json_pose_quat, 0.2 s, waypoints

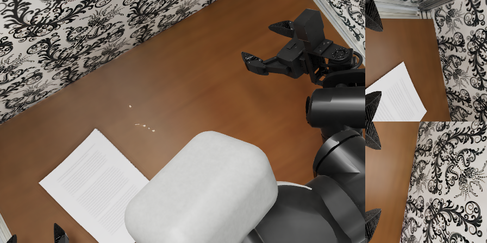R 371 -346 221, 78 19 -60, 23 -97 -2, 92. L 275 336 107, 80 -21 -56, -28 -96 -3, 92. Camera 105 20 1130, 20 -12 -97, -53 -85 0
{"right": {"position": [0.371, -0.346, 0.221], "rotation": [0.059, -0.889, -0.097, -0.443], "gripper": 0.092}, "left": {"position": [0.275, 0.336, 0.107], "rotation": [0.051, 0.875, -0.131, 0.464], "gripper": 0.092}}

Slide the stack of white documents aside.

{"right": {"position": [0.371, -0.343, 0.221], "rotation": [0.067, -0.888, -0.089, -0.445]}, "left": {"position": [0.275, 0.332, 0.105], "rotation": [0.046, 0.875, -0.124, 0.465]}}
